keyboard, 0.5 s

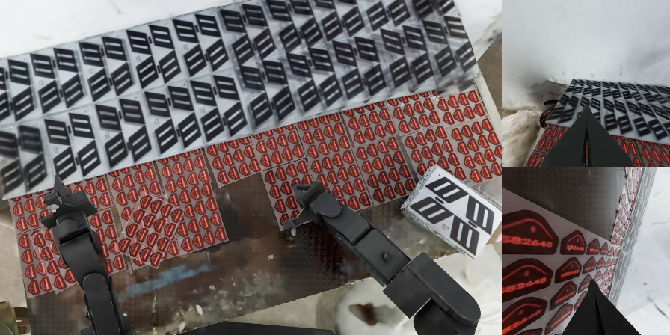R 117 1352 338, -49 63 60, -42 -78 47, 0. L -405 1114 293, -42 18 89, 91 0 42, 0. Camera 1373, 0 96 28, 100 0 0

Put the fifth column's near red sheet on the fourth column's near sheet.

R> d5 f12 s37 k1
